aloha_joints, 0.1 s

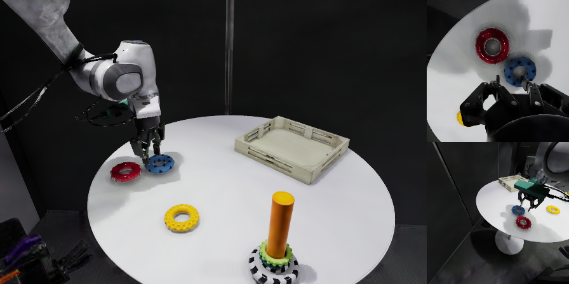R joints 31 31 -11 -118 13 149 80, 564 190 63, 1 2 -100, 94 35 1, 55. Camera 187 -481 528, 61 63 -48, 72 -69 -1
[0.534, 0.548, -0.200, -2.051, 0.230, 2.594, 1.396, 0.63]

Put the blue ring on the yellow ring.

[0.561, 0.558, -0.216, -2.034, 0.211, 2.569, 1.438, 0.62]
